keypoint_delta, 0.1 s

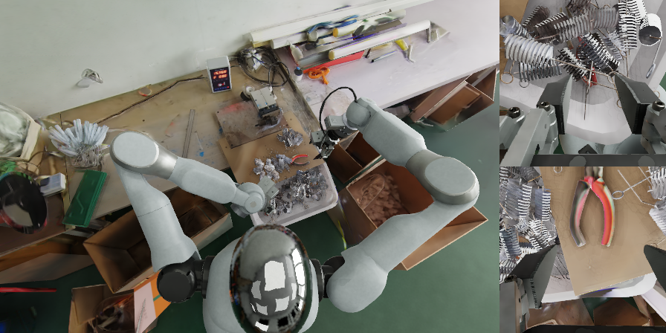R 282 994 467, -34 94 -4, -15 -1 99, 77. L 82 1031 232, 28 95 13, 72 -12 -69, 41. Camera 1090, 1 93 37, 100 -1 0

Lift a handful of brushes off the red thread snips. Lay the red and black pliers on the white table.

R484542496502500492500502501 L506521511521489500504504490
